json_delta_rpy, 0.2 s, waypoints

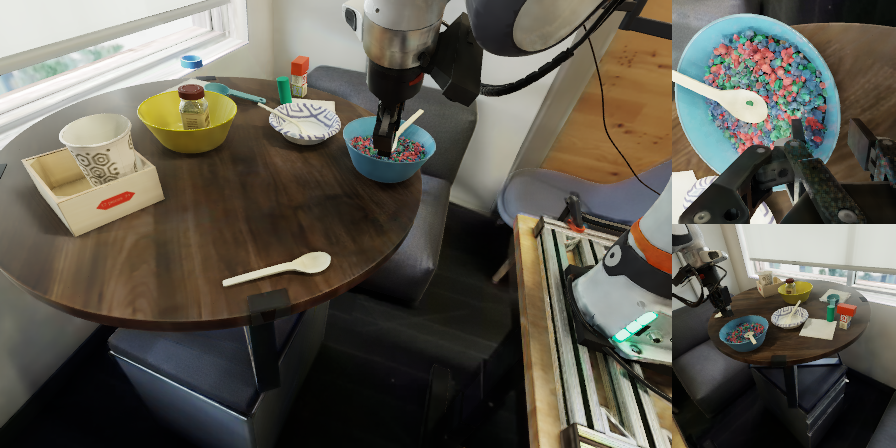R 440 -20 102, -1 -36 -93, -8 93 -36, 39. Camera 371 508 379, 19 -72 -67, -94 -34 10

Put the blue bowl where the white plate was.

{"arm": {"position": {"x": -26.8, "y": 9.5, "z": 2.0}, "rotation": {"roll": -3.2, "pitch": -2.6, "yaw": 14.8}, "grip": 0.41}}
